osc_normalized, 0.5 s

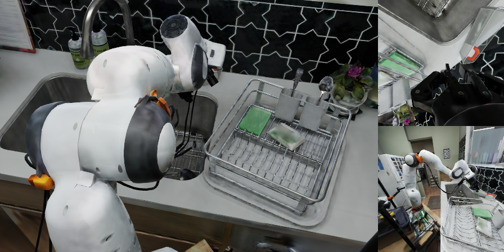R 528 467 161, 51 22 -83, 6 95 29, 30. Camera 1 -210 848, 37 57 -73, 84 -55 0

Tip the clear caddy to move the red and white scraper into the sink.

[-0.097, 0.327, -0.131, -0.088, -0.123, -0.115, 0.33]
